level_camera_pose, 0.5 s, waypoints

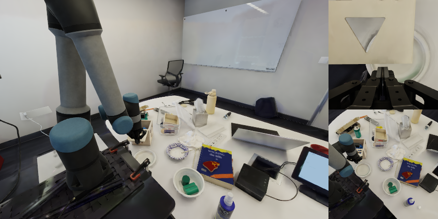R -173 518 605, 1 100 1, 100 -1 -8, 1. Camera 663, -1 45 89, 100 2 0
R457630401501600501600499492001

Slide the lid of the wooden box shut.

R457630410500600500600500492000
